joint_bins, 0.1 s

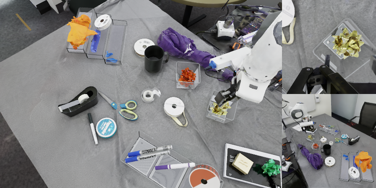R joints -23 11 25 -146 -12 156 -58, 454 30 112, 0 -1 -100, -93 36 0, 71. Camera 902 52 777, -31 -34 -89, -74 67 0

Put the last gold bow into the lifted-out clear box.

129 120 129 128 136 121 122 205
